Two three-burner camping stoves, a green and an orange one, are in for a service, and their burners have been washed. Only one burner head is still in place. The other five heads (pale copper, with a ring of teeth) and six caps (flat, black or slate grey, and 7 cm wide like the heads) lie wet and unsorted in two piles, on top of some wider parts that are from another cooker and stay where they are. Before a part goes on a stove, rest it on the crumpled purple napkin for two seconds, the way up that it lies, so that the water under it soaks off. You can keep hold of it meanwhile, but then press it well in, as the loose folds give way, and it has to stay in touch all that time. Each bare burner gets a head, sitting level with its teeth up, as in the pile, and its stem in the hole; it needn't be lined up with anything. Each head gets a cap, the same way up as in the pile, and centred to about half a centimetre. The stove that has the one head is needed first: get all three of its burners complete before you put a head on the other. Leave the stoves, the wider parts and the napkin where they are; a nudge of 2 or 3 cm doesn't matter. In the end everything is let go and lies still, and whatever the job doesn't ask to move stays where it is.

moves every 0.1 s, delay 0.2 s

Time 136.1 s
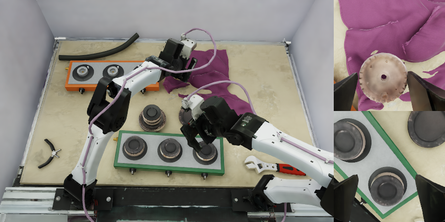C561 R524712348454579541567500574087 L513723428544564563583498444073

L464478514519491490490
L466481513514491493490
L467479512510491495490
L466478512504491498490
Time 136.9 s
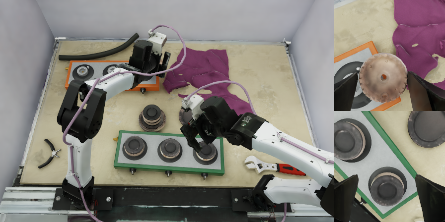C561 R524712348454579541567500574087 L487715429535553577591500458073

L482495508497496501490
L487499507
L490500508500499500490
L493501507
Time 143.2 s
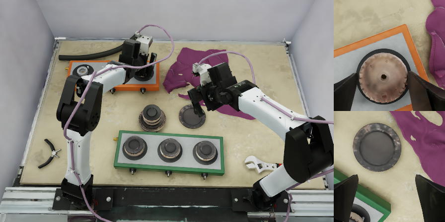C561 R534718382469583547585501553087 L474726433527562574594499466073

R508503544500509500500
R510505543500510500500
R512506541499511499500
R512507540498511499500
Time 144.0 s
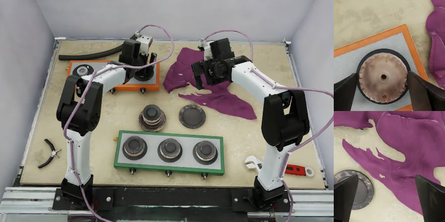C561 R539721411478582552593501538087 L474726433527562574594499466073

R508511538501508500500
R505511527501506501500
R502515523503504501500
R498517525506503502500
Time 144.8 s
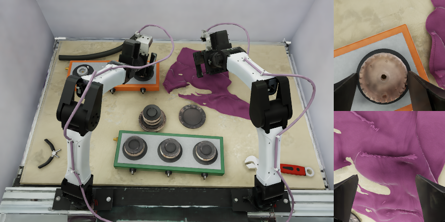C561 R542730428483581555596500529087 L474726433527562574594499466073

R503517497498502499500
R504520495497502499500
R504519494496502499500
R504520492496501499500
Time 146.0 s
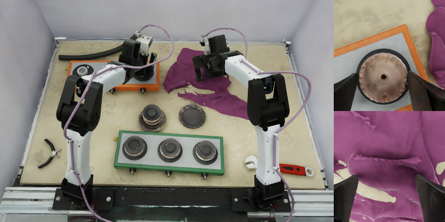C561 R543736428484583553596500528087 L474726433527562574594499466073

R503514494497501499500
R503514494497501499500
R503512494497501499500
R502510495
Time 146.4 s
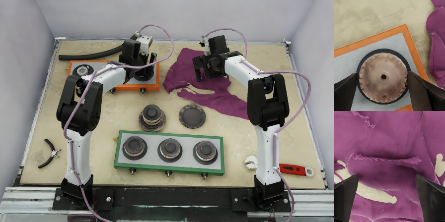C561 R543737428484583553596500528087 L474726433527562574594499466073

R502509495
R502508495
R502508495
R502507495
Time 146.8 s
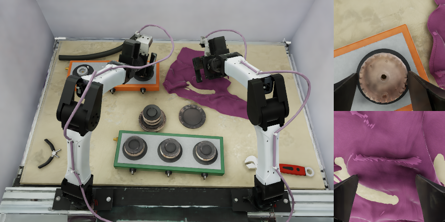C561 R543737428484583553596501528087 L474726433527562574594499466073

R502507495
R502506495
R502506495
R502506496
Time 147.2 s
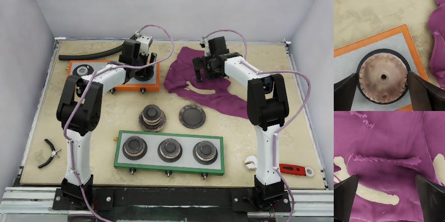C561 R543738428484583553596501527087 L474726433527562574594499466073

R502506496
R502506496
R502506496
R502505496
R502505496
R502505496
R502505496
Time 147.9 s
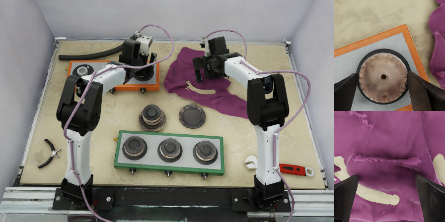C561 R543738428484583553596501527087 L474726433527562574594499466073

R501505496
R501505496
R502505496
R501505496
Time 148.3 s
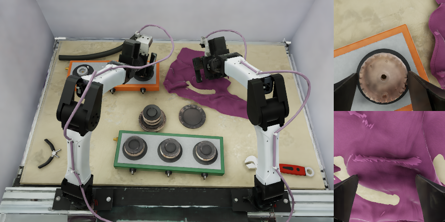C561 R543738428484583553596501527087 L474726433527562574594499466073

R501505496
R502505496
R505505500
R508504505498501499500
R511504509498502499500
R515504514498503499500
R518504518499504499500
R521503522501505500500
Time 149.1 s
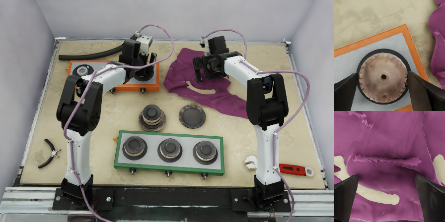C561 R543738428485584551596501527087 L474726433527562574594499466073

R520503521502505500500
R522503524504506500500
R524503526504506499500
R525503527504507499500
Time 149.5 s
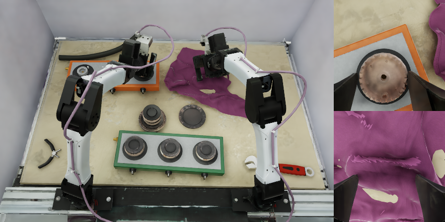C561 R543738429485586548596502527087 L474726433527562574594499466073

R524503526505506500500
R525503526506506500500
R526504527506506500500
R527503529506506499500
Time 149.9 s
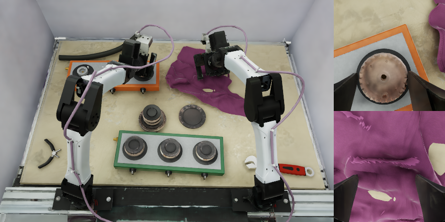C561 R544738430485587547597502526086 L474726433527562574594499466073

R527503529506506499500
R526504526506506499500
R524504524506506499500
R523504522506505499500
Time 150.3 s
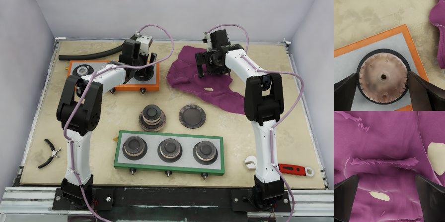C561 R546738432486587547597503524086 L474726433527562574594499466073

R522504522506505499500
R522504521506505499500
R522504521506505499500
R521504521505505499500
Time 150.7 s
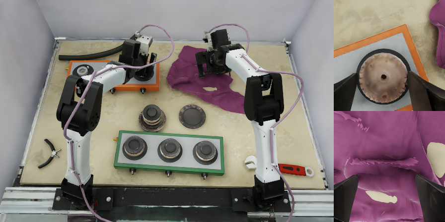C561 R546738433486587548597502524086 L474726433527562574594499466073

R521504520505505499500
R521504520505505499500
R521504520506505499500
R520504520506505499500
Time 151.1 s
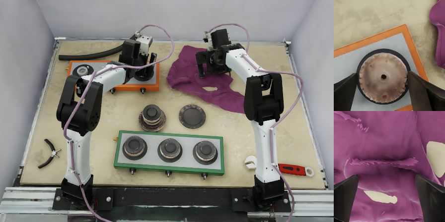C561 R546738433486587548597502524086 L474726433527562574594499466073

R520504519505505499500
R520504519505505499500
R520504519505505500500
R520504519505504500500
R520504519505504500500
R520504519505504500500
R520504519505504499500
R520504519505504499500
R520504519505504499500
R519504518505504499500
R519504518505504499500
R519504518505504500500
R519504518505504500500
R519504518505504500500
R519504518505504500500
R519504518505504500500
R519504518505504500500
R519504518505504500500
R519504518505504500500
R500500500500500500500
hold
hold
R502500501
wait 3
R504500504
R507500507501501500500
R510499510501502500500
R513498513501503500500
R512498513502503500500
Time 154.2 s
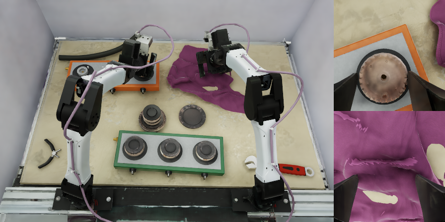C561 R547738433487587548597501523086 L474726433527562574594499466073

R514498515503503500500
R516498517504504500500
R518497519504504500500
R520497521504504500500
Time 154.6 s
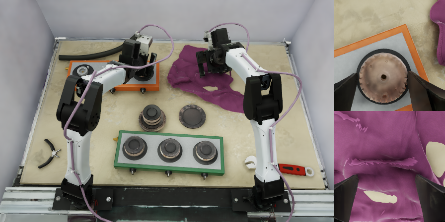C561 R547738433488587547597501523086 L474726433527562574594499466073

R521497523505505500500
R523497524506505500500
R522497523506505500500
R522497523507505500500
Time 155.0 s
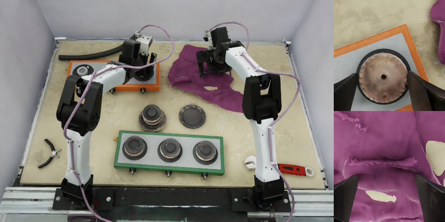C561 R547738434488588545597502523086 L474726433527562574594499466073

R521497522507505500500
R521497522507505500500
R521497522507505500500
R521497522507505500500
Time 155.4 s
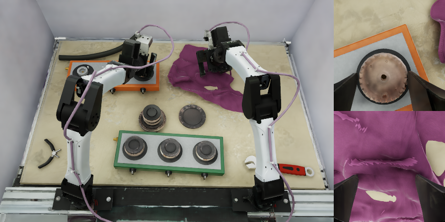C561 R547738434488588545597502523086 L474726433527562574594499466073

R521497522507505500500
R521497522507505500500
R521497522507505500500
R521496522507505500500
R521497522507505500500
R521497522507505500500
R521497522507505500500
R500500500500500500500
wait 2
R502500501
R502500501
R502500501
R502500501
R502500501
R502500501
R502500501
R504497503
R506494504502501500500
R509492507503502500500
R512491510504503500500
R512491510504503500500
R514490512505503500500
R516490514506504501500
R517489515507504501500
R519489517507504501500
R521488519508505501500
R523488520508505501500
R522488520508505501500
R522488520508505500500
R522488520508505500500
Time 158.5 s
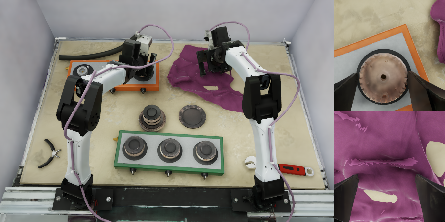C561 R548738434488588545597502523086 L474726433527562574594499466073

R522488520508505500500
R522488520508505500500
R522488520508505500500
R522488520508505500500
R522488520508505500500
R522488520508505500500
R522488520508505500500
R522488520508505500500
R522488520508505500500
R522488520508505500500
R500500500500500500500
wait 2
R502499501
R502499501
R502499501
R502499501
R502499501
R502499501
R502499501
R510492507502502501500
R517484513505504501500
R521475517507505502500
R526466522509506502500
R526454523512506502500
R523442524514505503500
R513431523517503503500
R502431521517501503500
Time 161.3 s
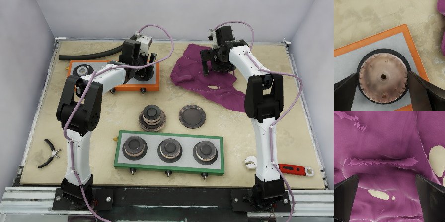C561 R553737435489589545598502519086 L474726433527562574594499466073

R497419522520500503500
R496419522521500504500
R495419523521500504500
R494421524521499505500
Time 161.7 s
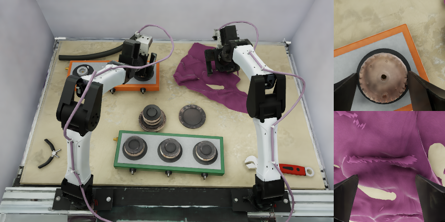C561 R556737434491589544599501517086 L474726433527562574594499466073

R494425524520499505500
R493428523520499505500
R493428524520499505500
R493431523520499505500
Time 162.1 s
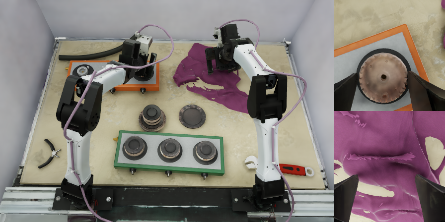C561 R556735434492589545599501516086 L474726433527562574594499466073

R494430521519499504500
R496439515516499504500
R497462508510499503500
R498485502504499501500
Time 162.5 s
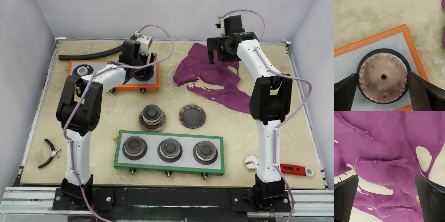C561 R556720439490582557599501516086 L474726433527562574594499466073

R498501499
R498506499
R498506499
R499506499
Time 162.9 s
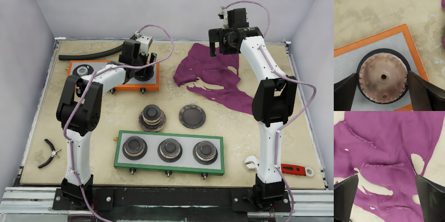C561 R555712441489577563599501517086 L474726433527562574594499466073

R499506499
R498506499
R499506499
R499506499
R499506499
R499506499
R499506499
R500505499
R503505493 L500500500500500501516
R507505487499501500500 L500500500500500501516
R513502476499503500500 L500493500500501500514
R519487470502504501500 L505473511505502498500
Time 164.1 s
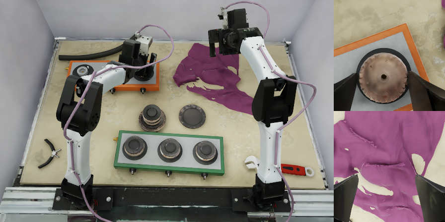C561 R555714440488578561598501517086 L473727432526564572594499466080

R523471471507505501500 L507455513510504496500
R525464474509506501500 L507441512512505496500
R525468475509507501500 L511435501518507493500
R524477472507507501500 L515430493524509491500
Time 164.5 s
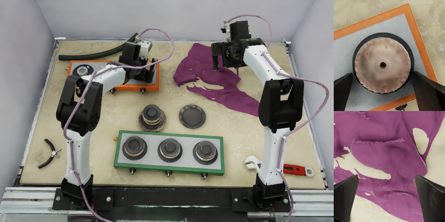C561 R560719428490582556599501515086 L472730428525570567594499466087

R524486469504508500500 L519436483528510489500
R525488468503508500500 L524443483530511488500
R525486469504509500500 L528448486530511487500
R526485469504509500500 L531450486529512488500
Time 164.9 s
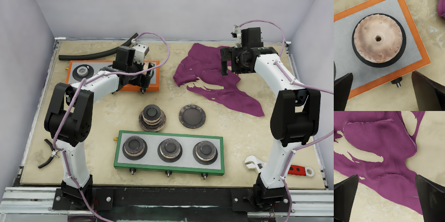C561 R566715418492580559599501512086 L470724417530567568592498461087

R527485468504510500500 L531447486527512489500
R527486468504510500500 L530445486525511490500
R526489467503510500500 L530445485522511491500
R526491466502509500500 L529450482519510491500
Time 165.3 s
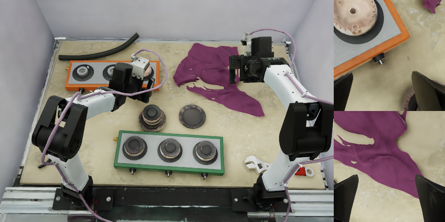C561 R573713407496580560600501507086 L473725404539560570589497454087

R526492466502509500500 L528457479513510495500
R526493465501508500500 L527462477507510498500
R521494471501507500500 L526468478503509501500
R515495478501505500500 L521475479501507502500
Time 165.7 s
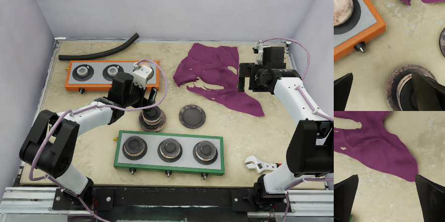C561 R580711396500579561600500500086 L478720393546556569584497446087

R510498483499503500500 L517477486501505502500
R506502487 L515478495503503501500
R504502491 L514477502505501499500
R503502492 L515476507507501498500
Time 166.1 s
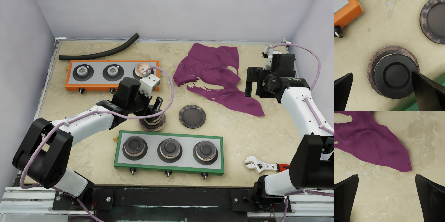C561 R584709390503577563600500495086 L481722381547566559580497440087

R502502493 L516475510509500497500
R502502493 L516475513510500496500
R502502493 L515475515511499495500
R502501494 L515477516511499494500
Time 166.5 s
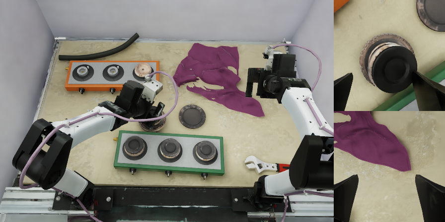C561 R585709390503578563600500495086 L481724377544571555579498439087

R501500495 L515479515510499493500
R500500498 L515480515510499493500
L515480515510499493500
L515478517511499493500
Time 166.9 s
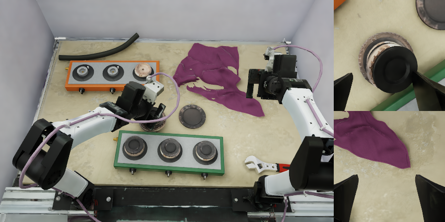C561 R585709388503579562600500494086 L482725376544572554579499439087

L515477518511499493500
L514477518511499493500
L514477518511499493500
L514478517510499493500
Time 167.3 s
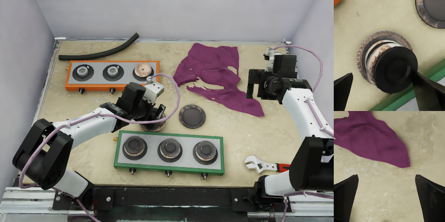C561 R585709388503579562600500494086 L482725376543572554579499439087

L513479515509500493500
L511482513508500494500
L508484511506500495500
L506488508504500496500
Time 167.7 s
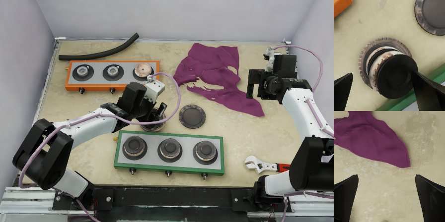C561 R585709388503579562600500494086 L483723378545568558579500439087

L504491505503500498500
L503493503
L502494502
L501495502
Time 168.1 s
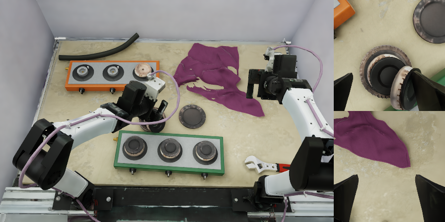C561 R585709388503579562600500494086 L485721380547565561580499439087

L500498501
hold
L499502499
L499502499
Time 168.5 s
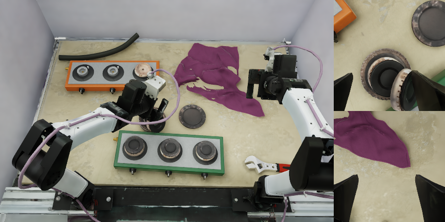C561 R585709388503579562600500494086 L486719380547563561579500439087

L499502499
L499502499
L499502499
L499502499
L499502499
L499502499
L501496499500501499500
L502491500502501498500
L504480501504501497500
L506471502506501495500
L506462503508501493500
L506458503509501492500
L503458502509501493500
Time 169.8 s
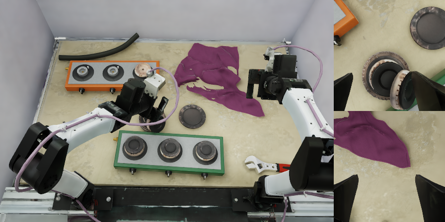C561 R585709388503579562600500494086 L486714381549559564579500439087

L503459501509501493500
L502473500505501495500
L501487499502501497500
L501498499
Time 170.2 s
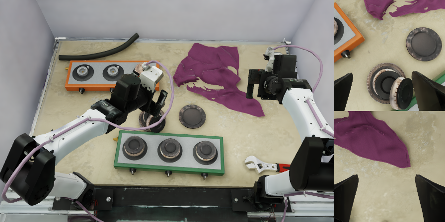C561 R585709388503579562600500494086 L487701382553548570579500439087

L501503499
L501503499
L501502499
L501502499
L502502499
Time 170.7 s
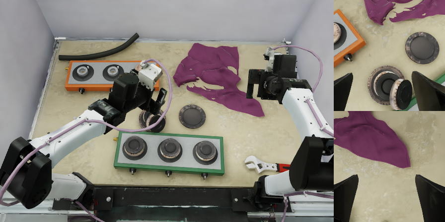C561 R585709388503579562600500494086 L487698382554546570579500439087

L501502500
hold
hold
hold
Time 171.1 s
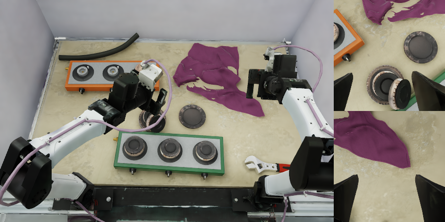C561 R585709388503579562600500494086 L487699381555546569578500438087

hold
R493499498501499500500 L495501504500498500500
R485499496501498500500 L490501508500496500500
R473498492502496500500 L480501515500493500500
R461494490503494501500 L472501520500490501500
R457489489506493502500 L465501524500488501500
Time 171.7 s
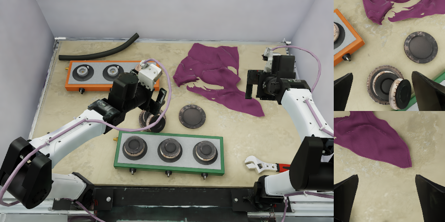C561 R583710388502579561600500496086 L486699382554546570579499439087

R457485489507494502500 L462501524500487501500
R459486489508494502500 L459501524500487500500
R459487490507494502500 L458501522500487500500
R459489490507493503500 L458500521500487500500
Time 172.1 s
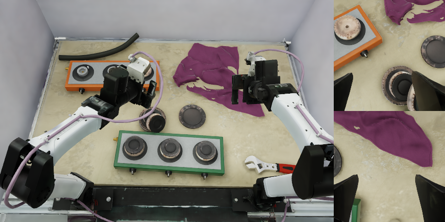C561 R569710384494578562600501508086 L476699389545547576586499449087

R459488490507493503500 L459500519500487500500
R459488490508492503500 L459500518500488500500
R459487491508492503500 L457500516500487500500
R459487491508491503500 L460500514501488501500
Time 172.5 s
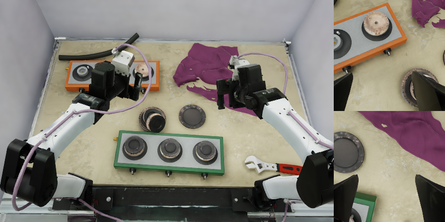C561 R554709381486575564598502519086 L463699395534547582593499462087

R459487492508491504500 L465500511501490501500
R458484495510491505500 L472499509501492501500
R458481499512492506500 L477499508501493501500
R467481503512495506500 L484499506501495501500
